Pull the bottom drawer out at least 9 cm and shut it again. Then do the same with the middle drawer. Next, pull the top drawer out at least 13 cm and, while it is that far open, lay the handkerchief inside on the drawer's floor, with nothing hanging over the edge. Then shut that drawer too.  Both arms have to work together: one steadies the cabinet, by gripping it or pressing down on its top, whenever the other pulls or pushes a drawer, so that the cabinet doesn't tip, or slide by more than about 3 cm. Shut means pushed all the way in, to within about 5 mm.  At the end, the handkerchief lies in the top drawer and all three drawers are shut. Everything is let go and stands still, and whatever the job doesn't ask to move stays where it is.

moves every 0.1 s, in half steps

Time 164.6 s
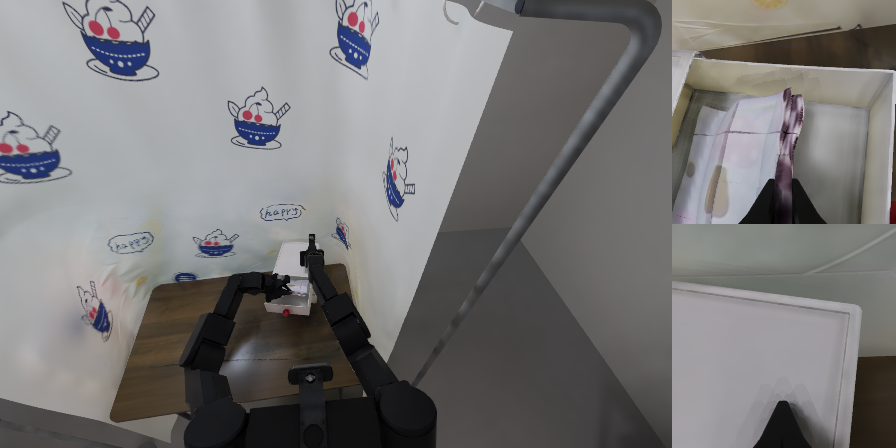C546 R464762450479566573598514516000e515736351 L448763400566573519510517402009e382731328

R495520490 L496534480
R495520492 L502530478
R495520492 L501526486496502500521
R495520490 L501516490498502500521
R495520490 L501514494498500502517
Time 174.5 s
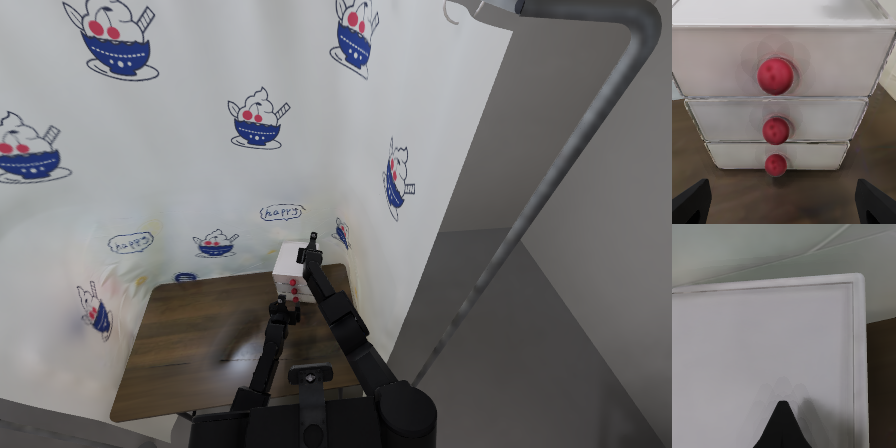C546 R461757446478571566596529501000e514734352 L446773397511540591599499488077e412774284

R508448521512500499500 L491502493
R509458515510502501500 L493504493
R505476508506500501500 L496502496
R500492502
hold
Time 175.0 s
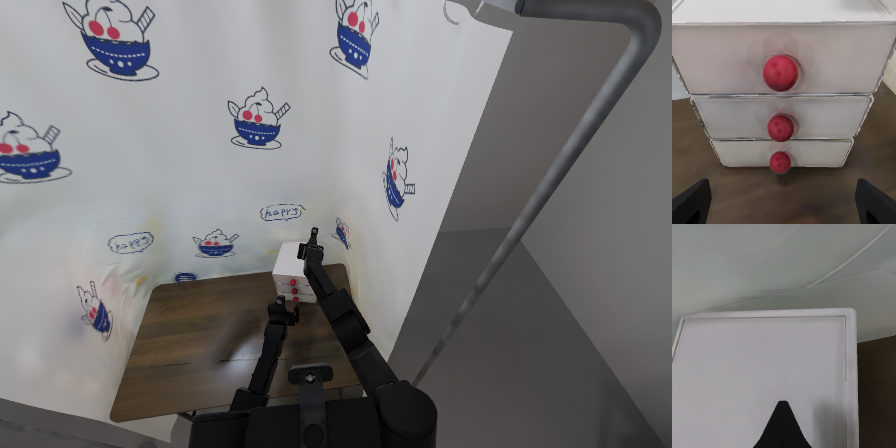C546 R463751448478568570596529502000e515732353 L445773396511540591599500488077e411774283

hold
hold
hold
hold
hold
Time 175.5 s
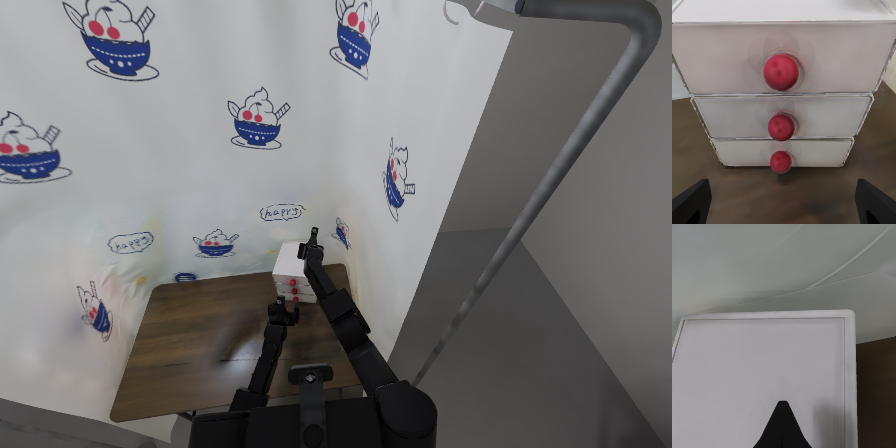C546 R463751449478568570596529502000e515732353 L445773396511540591599500488077e411774283

hold
hold
hold
hold
hold
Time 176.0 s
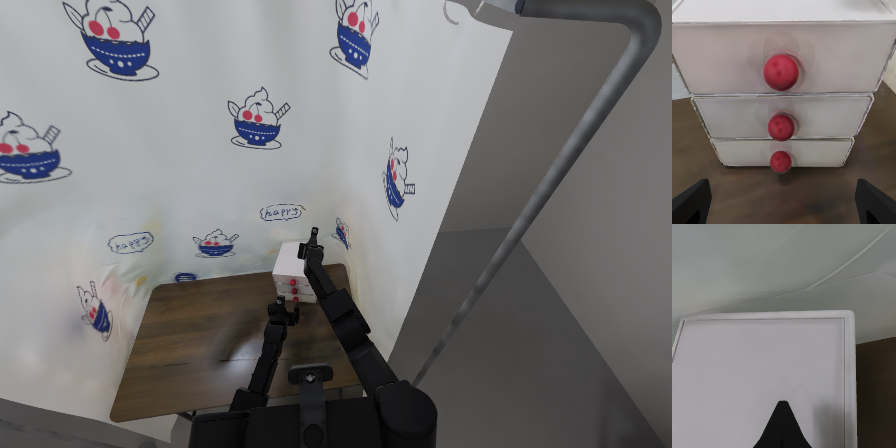C546 R463751449478568570596529502000e515732353 L445773396511540591599500488077e411774283

hold
hold
hold
hold
hold
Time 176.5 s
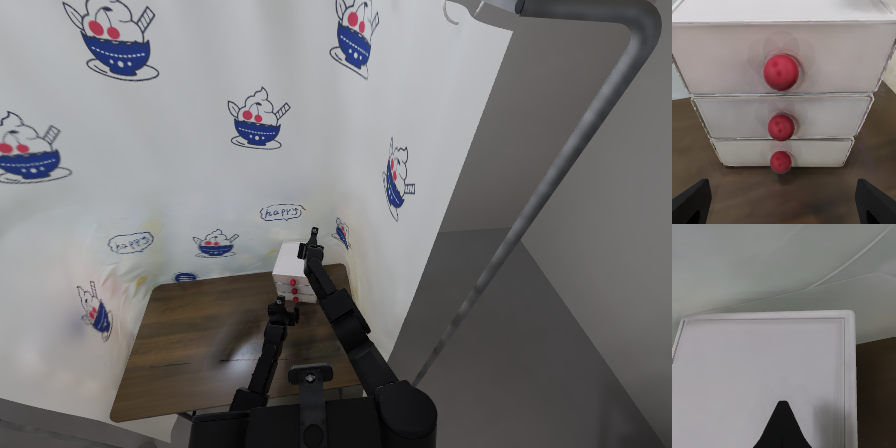C546 R463751449478568570596529502000e515732353 L445773396511540591599500488077e411774283

done
